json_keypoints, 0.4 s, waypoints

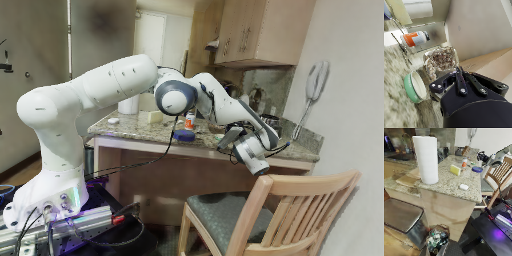R 720 -164 124, 42 81 41, 11 -49 86, 5. Camera -199 -658 336, 75 60 -28, 65 -75 15
{"arm": {"points": [668.7, -261.2, 75.2, 718.3, -158.3, 113.8, 720.9, -170.4, 135.0]}}

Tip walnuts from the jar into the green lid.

{"arm": {"points": [679.1, -263.5, 68.5, 727.1, -161.6, 111.1, 732.4, -172.8, 127.1]}}
